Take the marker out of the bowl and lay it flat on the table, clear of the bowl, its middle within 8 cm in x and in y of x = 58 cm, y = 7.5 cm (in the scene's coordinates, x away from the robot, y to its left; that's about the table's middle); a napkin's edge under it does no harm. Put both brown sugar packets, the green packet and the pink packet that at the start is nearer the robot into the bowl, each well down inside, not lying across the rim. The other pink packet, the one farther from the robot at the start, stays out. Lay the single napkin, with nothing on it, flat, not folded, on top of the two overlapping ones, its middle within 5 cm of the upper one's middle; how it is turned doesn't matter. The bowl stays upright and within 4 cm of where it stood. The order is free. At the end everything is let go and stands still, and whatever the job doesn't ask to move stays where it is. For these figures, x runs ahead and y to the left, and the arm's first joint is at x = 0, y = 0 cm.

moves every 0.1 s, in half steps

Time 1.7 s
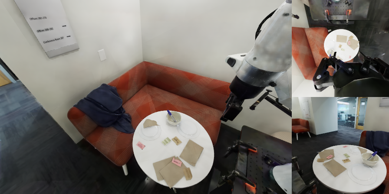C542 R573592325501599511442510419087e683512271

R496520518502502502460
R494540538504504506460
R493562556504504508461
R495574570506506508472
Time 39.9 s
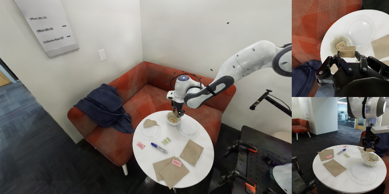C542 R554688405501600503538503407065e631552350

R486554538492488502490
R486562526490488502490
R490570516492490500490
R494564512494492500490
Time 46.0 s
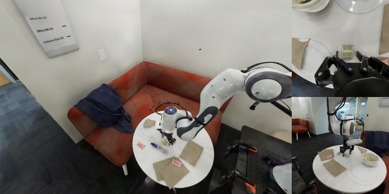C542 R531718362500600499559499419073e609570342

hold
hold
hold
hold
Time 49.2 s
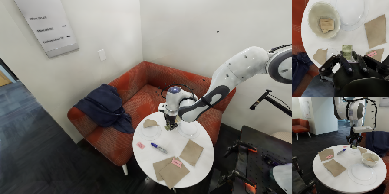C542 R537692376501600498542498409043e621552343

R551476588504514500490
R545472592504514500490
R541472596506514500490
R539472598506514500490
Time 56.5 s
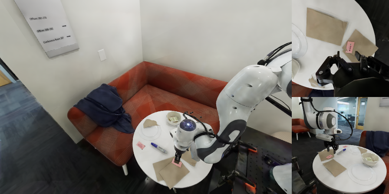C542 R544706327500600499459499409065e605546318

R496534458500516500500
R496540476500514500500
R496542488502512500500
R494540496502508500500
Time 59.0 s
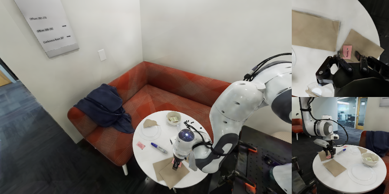C542 R543717323500600499451499413065e597555314

hold
hold
R502496500500500500460
R502496500500500500460
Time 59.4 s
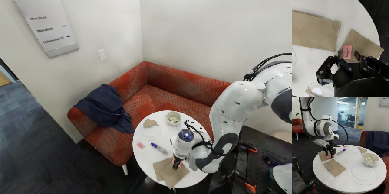C542 R543717323500600499451499413057e597555314

R502496500500500500460
R502498500500500500460
R504498498500500498460
R506500498500500498467
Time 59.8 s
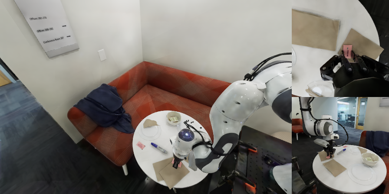C542 R542717323500600499451499413033e598555314

R506500498500500498467
R506500498500500498467
R506500498
R506500498
R506500498
R504500498
R504500498
R504500498
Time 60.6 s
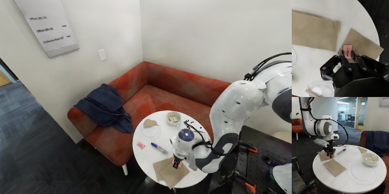C542 R543717323500600499451499413033e598554314

hold
hold
hold
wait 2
R500474504
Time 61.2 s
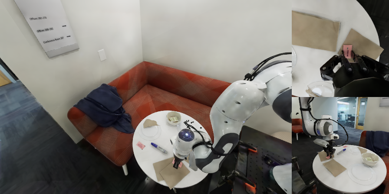C542 R543717323501600499451500413033e598554314

R500446508
R500408526500502502490
R498378542500504502490
R505372576
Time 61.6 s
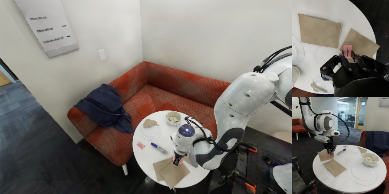C542 R543707326502600500450501413033e602547314

R511380602498504504490
R515414612498504504490
R515446608498504504490
R511470598
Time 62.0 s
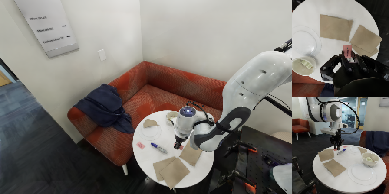C542 R546695341501600501448501415033e612538318

R501486562
R493490564496502504490
R487490574
R485488592
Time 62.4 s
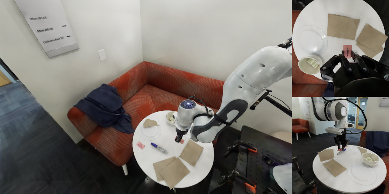C542 R549693352502600500447501415033e615538323

R483492576
R485494582498502504490
R485498584
R483500596498504504490
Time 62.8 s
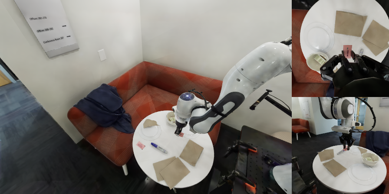C542 R551690363502600500446501416033e618538327

R481504578498502506490
R481506584498502506490
R483508588498502506490
R483506600498504504490
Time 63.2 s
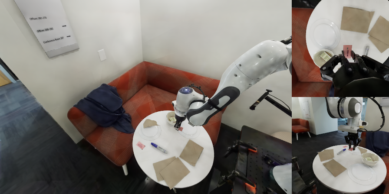C542 R552689374502600500445501416033e619540330

R483506582
R483506588498502506490
R483506594498502506490
R485506604498502506490
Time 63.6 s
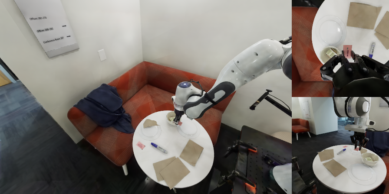C542 R553687385502600500444501417033e621542334

R485508586498502506490
R485510590500502506490
R485510594500502506490
R487508606498504506490
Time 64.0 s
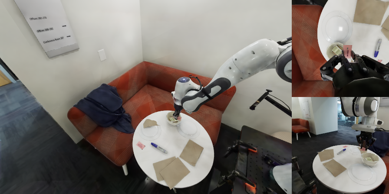C542 R554686396502600500444501417033e622545338

R487510588
R487538580
R487562570
R485566556
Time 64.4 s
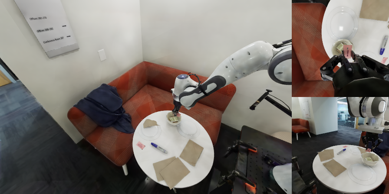C542 R555689404502600499443500418033e622550342

R482574544
R482570536502502504490
R482564530
R482556530504502506490
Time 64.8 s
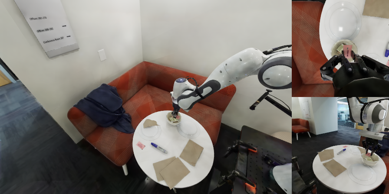C542 R555697405503600497442499418033e620557345

R482548530504502506490
R482542532506502506490
R482538532506502506490
R482536532506502506490
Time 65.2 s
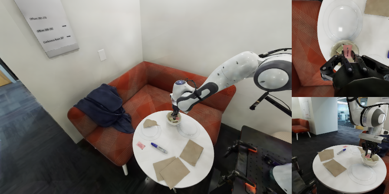C542 R554701405503600496442498418033e619560346

R484536530508502506490
R484536530508502506490
R484532530508502506490
R486526532508502506490
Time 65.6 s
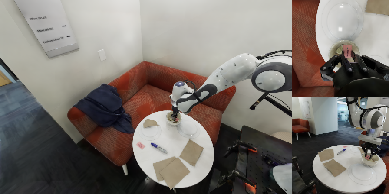C542 R554704405503600496442498418033e619562346

R486522534508502506490
R486518534508502506490
R488516532508502506490
R488516532508502506490
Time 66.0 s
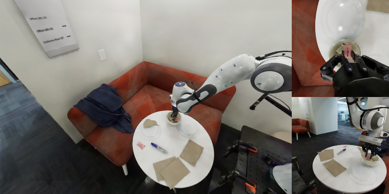C542 R553705406501600497442498418033e618563347

R490516526506502504490
R494514518
R496508510
R498502504
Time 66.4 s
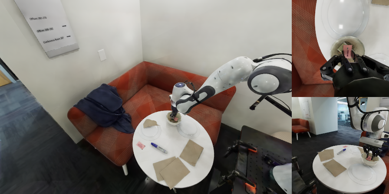C542 R552707409500600499442499419033e618565347

hold
R500494498
R502496498
R502496496
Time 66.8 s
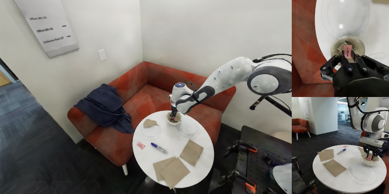C542 R552707409500600499442499419033e618566348

R504496496
R504496496
R504496496
R504496496
R504496496
R504496496498500500514
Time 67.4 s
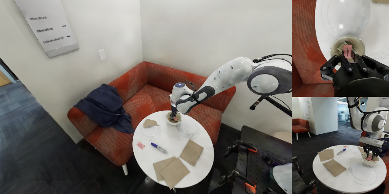C542 R552707409500600500442499419033e618565347

R504494496498500500508
R504466496498500500508
R504438496
R508408474
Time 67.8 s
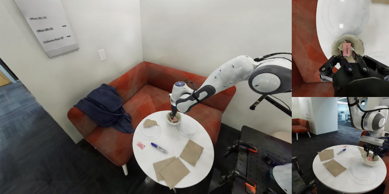C542 R551703410499600501442500419041e618563347

R513388448
R521416416496502498500
R527448394496504498500
R529482382
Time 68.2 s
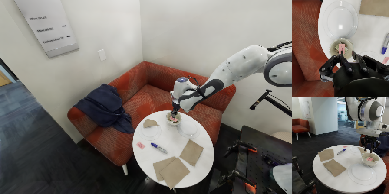C542 R553692401500600500441500419041e620551342

R523498408
R521504414
R519506418
R519504414502502502500
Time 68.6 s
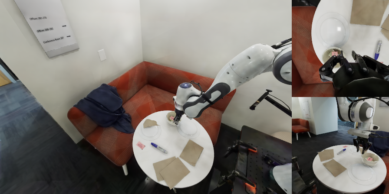C542 R555694387500600498440499420041e620546338

R515500432
R515498430
R515500428502502502500
R517502418
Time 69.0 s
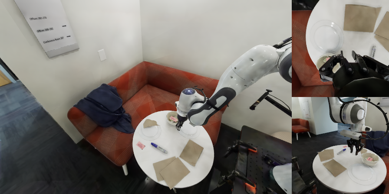C542 R557696375500600498439499421041e619543334

R513500436
R513502434502502500500
R511502430
R513506420504504502500
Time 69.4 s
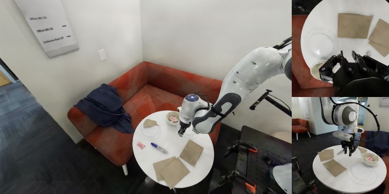C542 R559698364501600498438499421041e618541330

R509502438
R509504434
R511504432
R511506424
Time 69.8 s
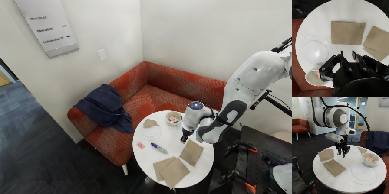C542 R561701352501600498437499422041e615540326

R507502440
R507502436502502502500
R507502434
R509506424
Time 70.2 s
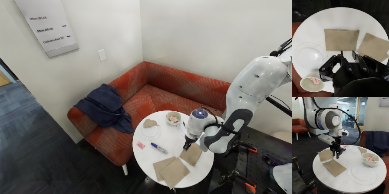C542 R563703341501600498437499423041e612540321

R505502440
R505506436502502502500
R505508434
R505510434502504502500
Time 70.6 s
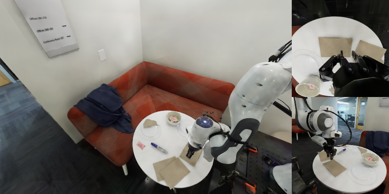C542 R565705330501600498436499423041e609540316

R503524448
R498534464
R494542482
R492544492
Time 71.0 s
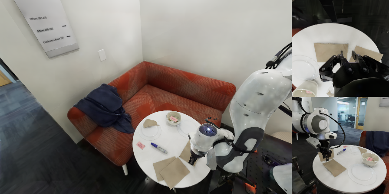C542 R567708322501600498436500423041e606541312

R490544500
R486540506
R480538508
R478536510
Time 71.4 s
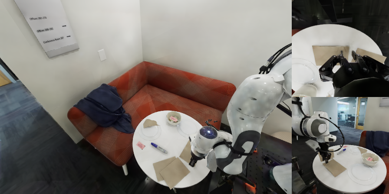C542 R568712322501600498436499423041e603545312

R478534508
R478534508
R480532508
R480526508
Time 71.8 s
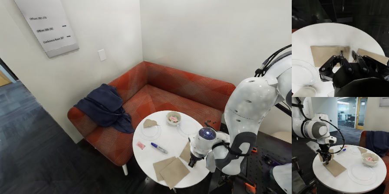C542 R568715322501600498436499423041e602547313

R480520506
R480516506
R480514506
R484512504
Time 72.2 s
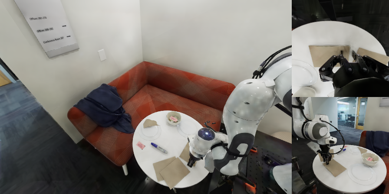C542 R566716323500600499435499424041e601549313

R490510504
R496506502
R500502502
hold
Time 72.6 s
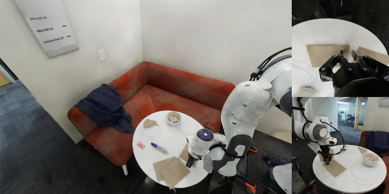C542 R565718323500600499435499424041e600550313

hold
hold
hold
hold
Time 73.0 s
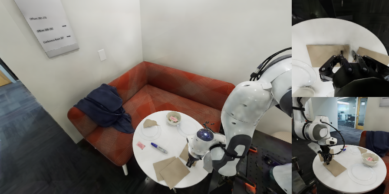C542 R565718323500600499435499424041e600550313

hold
hold
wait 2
R502498500500502500460
R502498500500502500460
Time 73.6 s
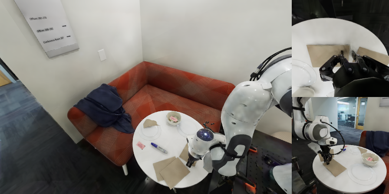C542 R565718323500600499435499424033e600550313

R502498500500502500461
R502500494500500500472
R504502494500500500481
R504502494500500500491
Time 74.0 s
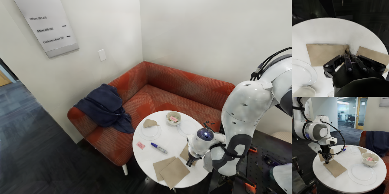C542 R565717324500600499435499424008e600550313

R502500496500500500491
R500500496500500500491
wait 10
R498474500
R498448498
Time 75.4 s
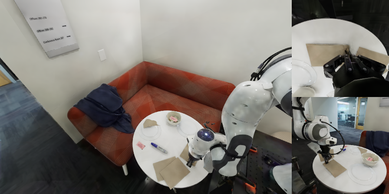C542 R565717323500600499435499424008e600549312

R488412494500504500491
R482382486500506498491
R474364478498512496491
R470356472498516496491
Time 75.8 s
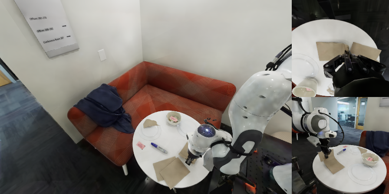C542 R561704322498600500433499426008e606540309

R464360466498518496491
R462368462500520496491
R452402456500520496491
R442434451500518496491
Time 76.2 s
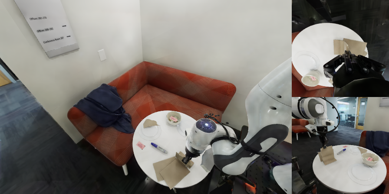C542 R553687316498600500426498432008e615529302

R444464457498516496491
R436490461498516496491
R428506465500516496491
R430514471500514496491
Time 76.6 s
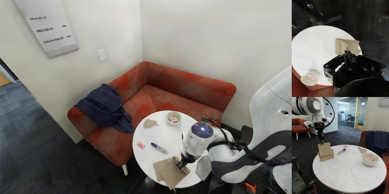C542 R544684308498600499422498438009e614528297

R428538471500514494491
R430558475500516494491
R438562483500516494491
R440574485500512494491
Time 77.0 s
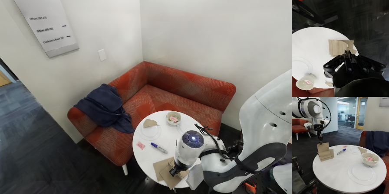C542 R536690302498600499418498443009e607534295

R442582487500510496491
R448574491502506496491
R450574492
R452572494
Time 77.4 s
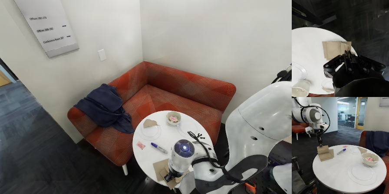C542 R530699298500600499417499445009e600543294

R456560498
R460556502
R464550504
R468544506
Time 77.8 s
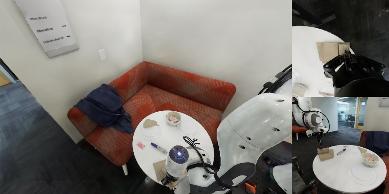C542 R527706296500600499417500445009e595549293

R472538506
R474532508
R476528508
R476528508
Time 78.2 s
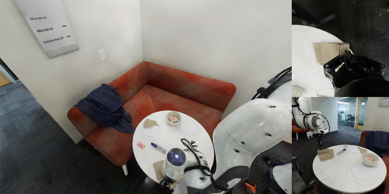C542 R525710296500600499417500445009e593553292

R476528506
R478528506
R480522508
R484518510
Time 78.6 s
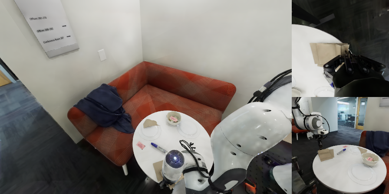C542 R524712295500600499417500445009e592555292

R486512512
R486510514
R488510512
R488510512
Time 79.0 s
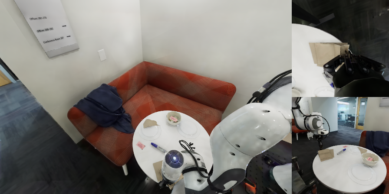C542 R523713295500600499416500445009e592556292

R490510510
R494508506
R496504502
hold
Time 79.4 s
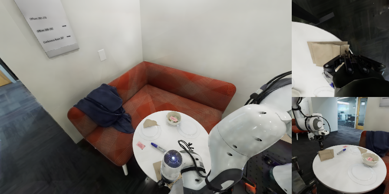C542 R522714296500600500416500446008e591557292

hold
hold
R504498502
R504498502
